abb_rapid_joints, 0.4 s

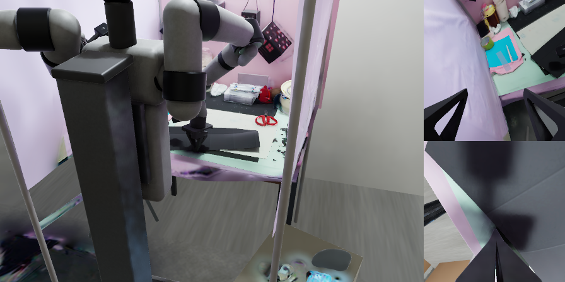R joints -73 17 -104 -83 74 47 -10, 327 -41 11, -14 6 -99, 92 -36 -15, 0. L joints -127 108 -125 -141 64 35 11, 276 266 315, 78 2 -63, -30 -87 -40, 89. Camera -730 -434 720, 82 26 -52, 30 -95 0
T_ROB_R: MoveAbsJ [-72.7,17.1,-104.2,-83.1,74.2,47.0,-9.6], vmax, fine, tool0;
T_ROB_R: g_MoveTo 0.0;
T_ROB_L: MoveAbsJ [-127.2,108.4,-125.3,-141.0,64.0,35.2,11.3], vmax, fine, tool0;
T_ROB_L: g_MoveTo 88.9;

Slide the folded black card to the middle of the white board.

T_ROB_R: MoveAbsJ [-72.4,15.1,-103.2,-80.7,73.8,47.9,-10.9], vmax, fine, tool0;
